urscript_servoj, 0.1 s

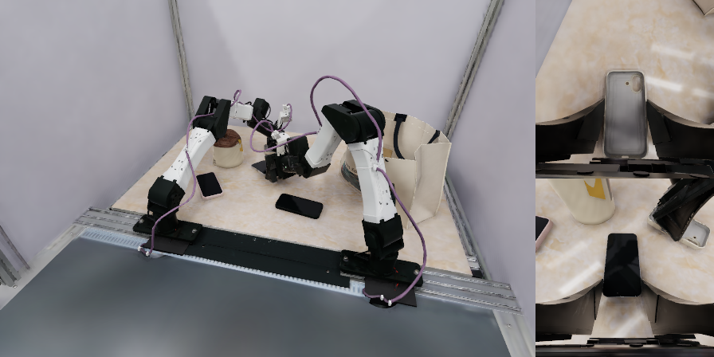R joints 44 120 54 41 -5 -3, 362 56 26, 59 68 -43, 75 -66 0, 72. L joints -13 154 129 -28 49 43, 567 64 21, 22 -82 -52, -96 -27 2, 75. Camera -570 -147 668, 79 20 -57, 24 -97 0
servoj([0.7629, 2.0981, 0.9485, 0.7214, -0.0839, -0.0503]) # right
rq_move(43) # right
servoj([-0.2211, 2.6816, 2.2534, -0.4866, 0.8500, 0.7532]) # left
rq_move(33) # left

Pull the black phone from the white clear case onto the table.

servoj([0.7653, 2.1208, 0.9420, 0.7836, -0.0194, -0.0189]) # right
rq_move(0) # right
servoj([-0.2216, 2.6742, 2.2298, -0.4560, 0.8536, 0.7485]) # left
rq_move(0) # left
